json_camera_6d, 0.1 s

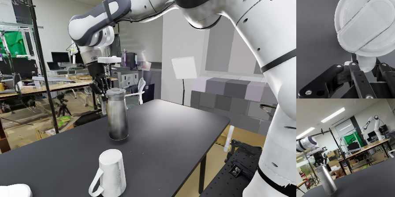R -200 -3 680, 26 94 20, -32 28 -90, 27. Camera 430, 0 -95 -30
{"arm": {"position": [-0.200, -0.003, 0.680], "rotation": [0.909, -0.174, -0.378, -0.322, 0.281, -0.904], "gripper": 0.027}}

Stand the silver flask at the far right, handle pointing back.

{"arm": {"position": [-0.186, -0.006, 0.691], "rotation": [0.855, -0.136, -0.500, -0.455, 0.264, -0.850], "gripper": 0.000}}
